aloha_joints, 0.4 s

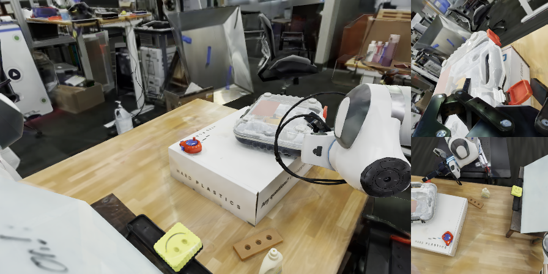R joints 30 8 -37 -165 -118 116 41, 349 -243 181, 38 -88 -30, -73 -8 -68, 83. Camera 276 455 538, 47 -73 -50, -85 -53 -3
[0.517, 0.144, -0.638, -2.888, -2.063, 2.026, 0.714, 0.99]

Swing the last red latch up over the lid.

[0.508, 0.142, -0.654, -2.853, -2.007, 2.110, 0.544, 0.99]
